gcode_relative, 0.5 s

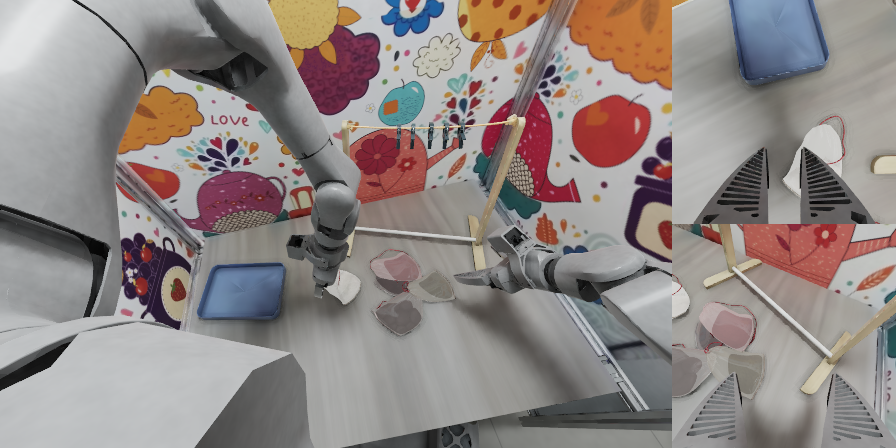R 441 -151 142, 47 31 -83, 70 -70 14, 119. L 328 252 101, -7 24 -97, 100 -1 -8, 44. Base. Head 15 54. Camera 52 41 818, 55 24 -80, 22 -97 -14

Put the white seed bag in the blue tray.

T2 G91 G1 X34.1 Y-65.1 Z-30.3 A1.1 B-4.5 C-28.3 S45.1
